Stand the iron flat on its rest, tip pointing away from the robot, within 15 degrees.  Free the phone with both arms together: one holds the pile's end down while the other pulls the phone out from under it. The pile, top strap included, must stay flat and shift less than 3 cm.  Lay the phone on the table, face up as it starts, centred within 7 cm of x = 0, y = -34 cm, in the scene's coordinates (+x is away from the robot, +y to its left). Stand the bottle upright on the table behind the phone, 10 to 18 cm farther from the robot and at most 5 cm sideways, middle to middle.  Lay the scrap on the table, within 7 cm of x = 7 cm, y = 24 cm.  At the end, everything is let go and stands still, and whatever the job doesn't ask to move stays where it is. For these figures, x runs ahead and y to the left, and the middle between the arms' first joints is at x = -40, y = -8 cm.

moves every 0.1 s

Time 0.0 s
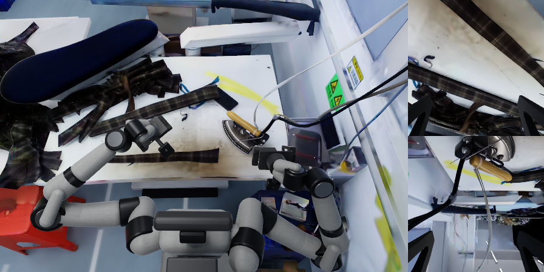C560 R560694348503561579400503502089e600716265 L457711367502595531425522437089e392685290

L500500501500499498500e500501499
L501499504498496492500e499503498
L501496509497491483500e497507496
L499492514496486474500e495511494
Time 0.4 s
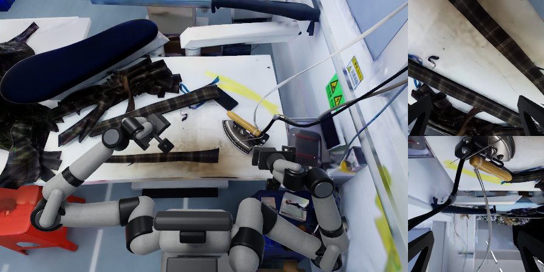C560 R560694348503561579400503502089e600716265 L457711369513595528434530431089e391686289

L497489518496483468500e494515493
L496483523496480464500e495517493
L493481527495478461500e495519495
L490486528493477460500e496522497
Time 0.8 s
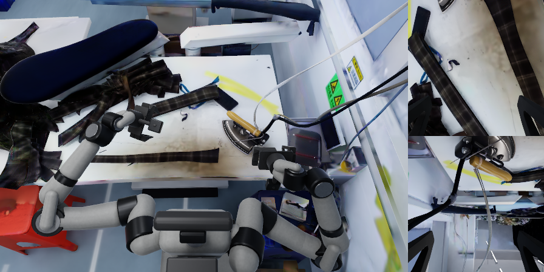C560 R560694348503561579400503502089e600716265 L455706379551581530477546414089e390693287

L488489528491476461500e497525500
L490486527491478463500e499525503
L492488525491480467500e501522505
L492498523489482471500e503521506
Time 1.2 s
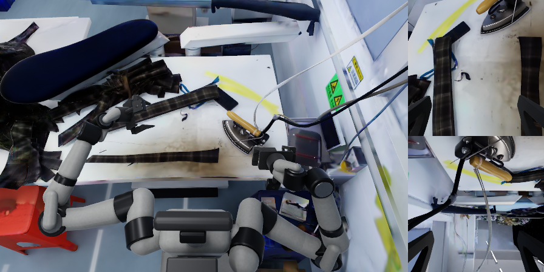C560 R560694348503561579400503502089e600716265 L451704389575554538525531408089e389702288

L497505518488486475500e503519507
L500507514489489480500e504516507
L501504510492492486500e503512506
L501501506495496491500e502507504
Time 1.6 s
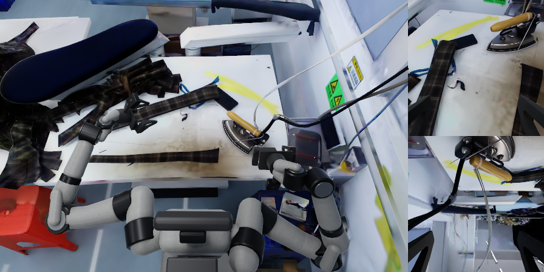C560 R560694348503561579400503502089e600716265 L451708394581542542542510410089e390707290

L501500503498498496500e501504502
hold
hold
hold
hold
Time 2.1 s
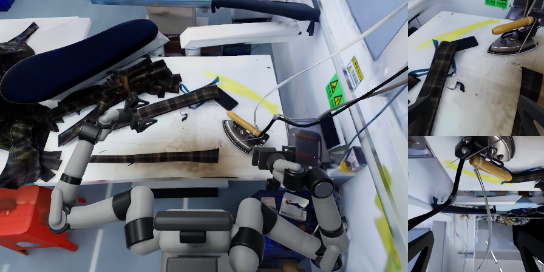C560 R560694348503561579400503502089e600716265 L451708395581540543544507410089e390708290

hold
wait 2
Re500500500
R498499502499500503500e500500502
R496498504499500506500e501500504
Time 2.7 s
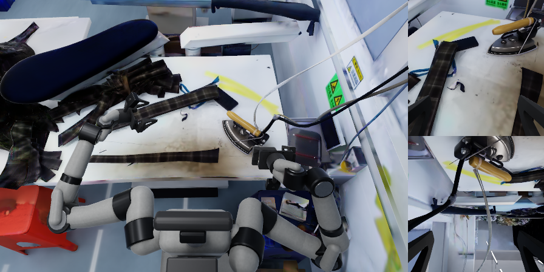C560 R560694348502562579400501502089e600716266 L451708395581540543544507410089e390708290

R494496507498500509500e501500506
R493494508498499511500e502499508
R491493510498499513500e502499509
R490490512497500516500e502499511
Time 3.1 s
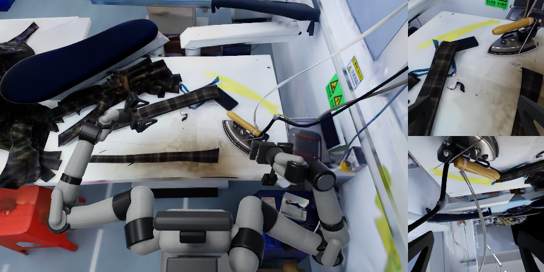C560 R556693352491565576401485501089e601716269 L451708395581540543544507410089e390708290

R489488514497501518500e503498513
R488485516497500520500e503498514
R487483518496500521500e503497516
R487481519495501522500e503496518
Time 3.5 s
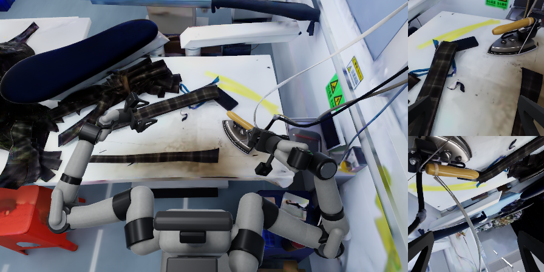C560 R550689359472565571409458503089e602715275 L451708395581540543544507410089e390708290

R486479520494501523500e503495518
R485478522494501524500e503494519
R485477523493501524500e502493520
R485477524492502523500e502492521
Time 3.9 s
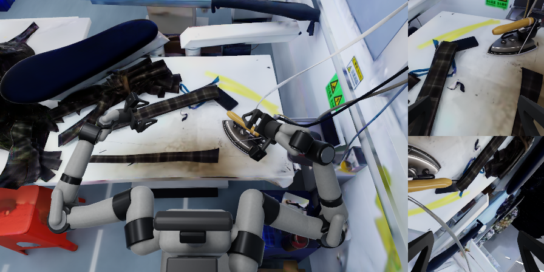C560 R544682368452560564429431511089e603712282 L451708395581540543544507410089e390708290

R485476526491503523500e501490521
R484477527491503523500e501489520
R484480528490504522500e500488520
R484483528489505521500e499488520
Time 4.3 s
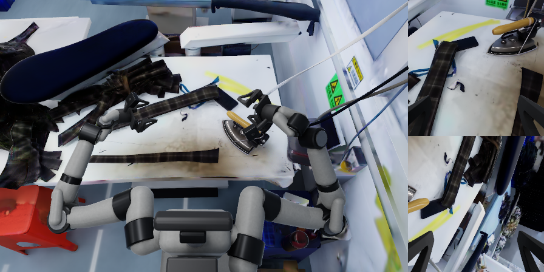C560 R536676379436552557455415527089e603708291 L451708395581540543544507410089e390708290

R483486528488506519500e498486520
R483490528487507517500e498485519
R482495527487507515500e497484518
R482499526486508514500e496483517
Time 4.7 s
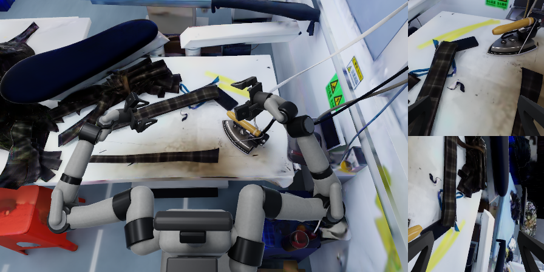C560 R529676390429547553480415549089e602702298 L451708395581540543544507410089e390708290

R483505525486510511500e496482516
R483509522486510508500e495482515
R484515518486510506500e495481513
R486519516486512504500e494481511
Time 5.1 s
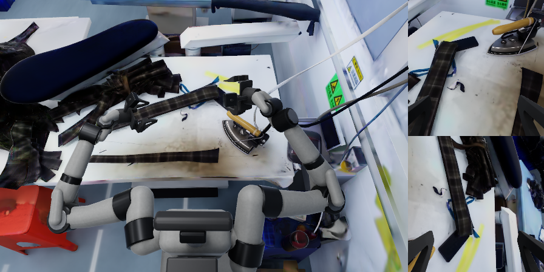C560 R522683399432551552498428569089e600695304 L451708395581540543544507410089e390708290

R488523512487512501500e494481510
R491526508488512499500e494481509
R495528506488512497500e493481507
R499530503489512495500e493482507
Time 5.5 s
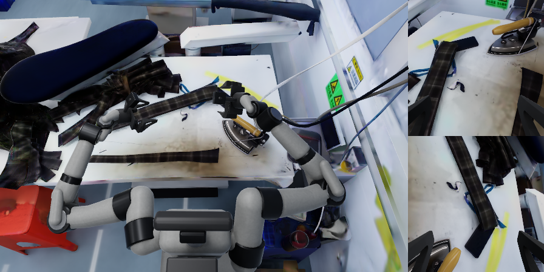C560 R518697401442563551509443582089e598688307 L451708395581540543544507410089e390708290

R502530500490512493500e493483505
R505529497491512492500e494483504
R508528495493511491500e494484503
R511525493494510491500e495485501
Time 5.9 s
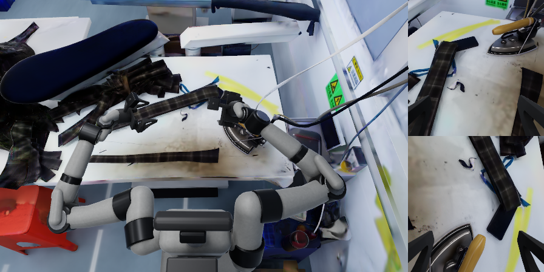C560 R520710399455575549516453587089e596682308 L451708395581540543544507410089e390708290

R513525492494510491500e495487501
R514522492495510491500e495488501
R514518491496508491500e495489500
R514514492497507491500e496490500
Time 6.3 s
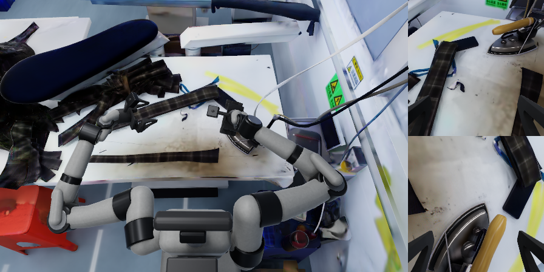C560 R526722394474585546522459588089e594678308 L451708395581540543544507410089e390708290

R513512494498506492500e496492500
R511509496499504494500e497493500
R509505497499503496500e498495499
R507502499500503497500e499497500
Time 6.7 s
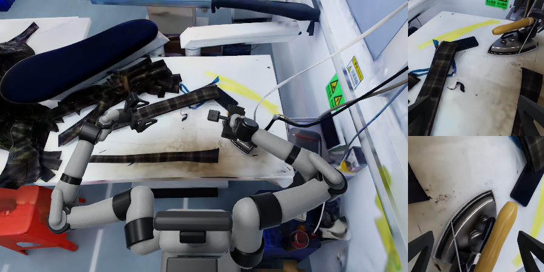C560 R529725391482588545523460588089e593675308 L451708395581540543544507410089e390708290

R505501501e499498500
R502500501
hold
hold
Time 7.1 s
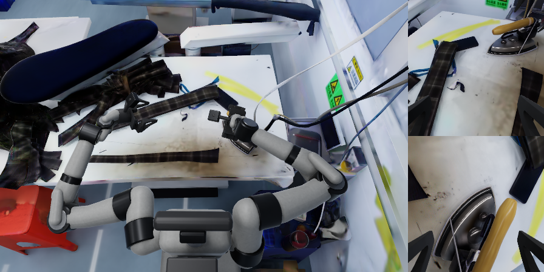C560 R530725391483588545524459588089e593675308 L451708395581540543544507410089e390708290

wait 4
R503502502499503500500
R506504503499505499500
R510507506498509498493
R513510507497512498493
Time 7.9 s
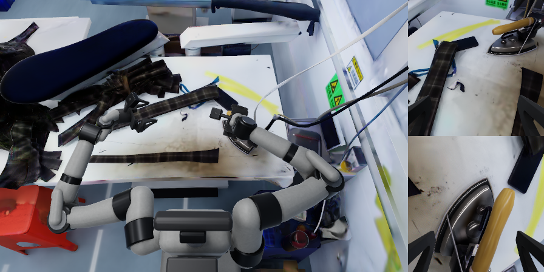C560 R534727394491589545532460586084e591676311 L451708395581540543544507410089e390708290

R516512509497515497490
R516513510497516497494e489507517
R516512511497517498490e487508518
R517511510496517497493
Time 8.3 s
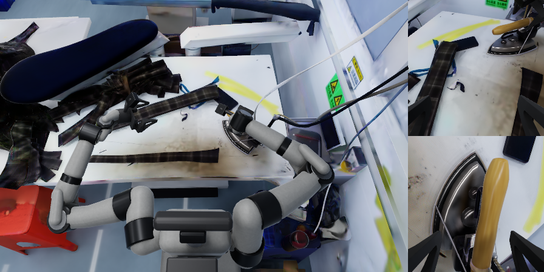C560 R541732397504591542548461579073e588679316 L451708395581540543544507410089e390708290

R517514509497515497489
R517517509498513498493
R511517503497508500500
R508514500498503501500
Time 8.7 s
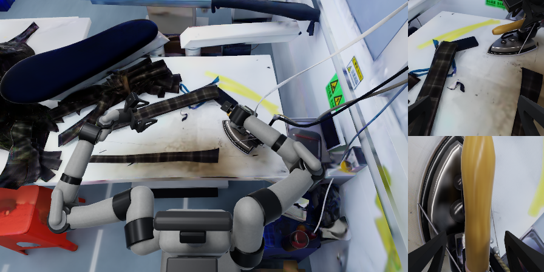C560 R548738400515592537560462570062e585685321 L451708395581540543544507410089e390708290

R508511500e503496496
R509512500e503494495
R512511499
R508504501
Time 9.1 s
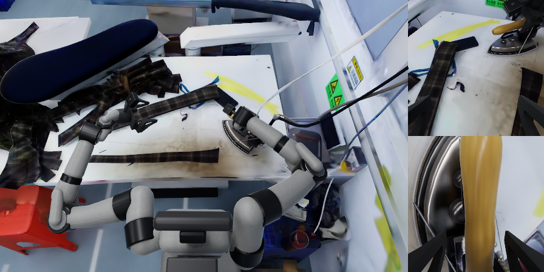C560 R551742400515592536561463570062e586684320 L451708395581540543544507410089e390708290

R506504500501501500495
R506506499500501500495e499490497
R504508498e499487497
R507503501
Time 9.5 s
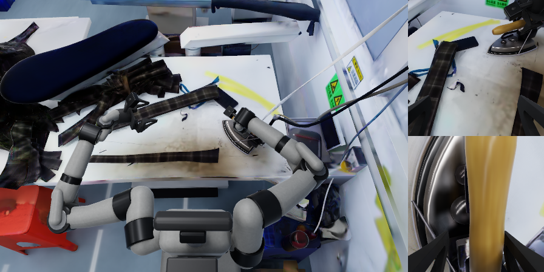C560 R552745399515592535561463570057e586682319 L451708395581540543544507410089e390708290

R507500503
R506503501
R504503500500500500460e500493498
R503501500500500500460e499493498
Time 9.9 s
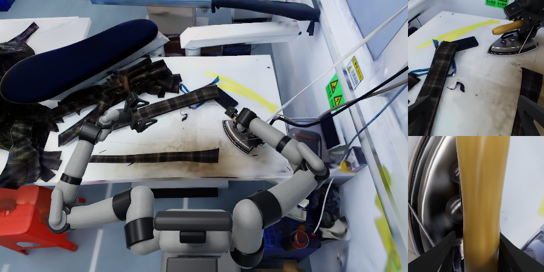C560 R554746399516592536561462570036e586681319 L451708395581540543544507410089e390708290

R502498501501500500460
R499499499500500501471
R499499499500500501471
R499501498500500501471
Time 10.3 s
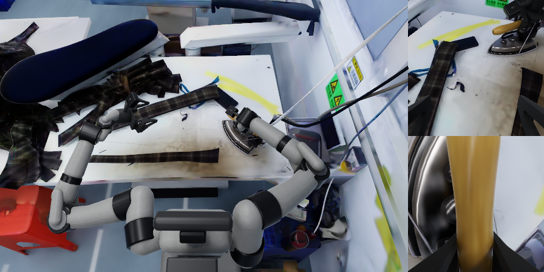C560 R554745400516592537561461569031e586680318 L451708395581540543544507410089e390708290

hold
hold
hold
hold
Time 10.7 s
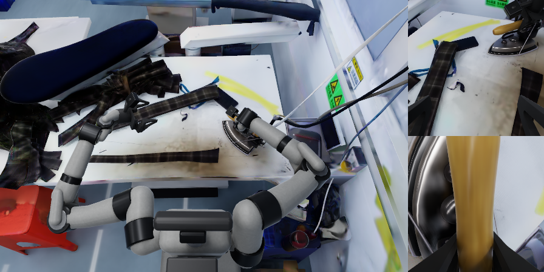C560 R554745399516592537561462569031e586680318 L451708395581540543544507410089e390708291

hold
R494495505 L502502503500499500500
R489490509 L505504507500498500500
R485481518500501500490 L508506511500496500500
R482472527501502501490e473482518 L510505513501496500500
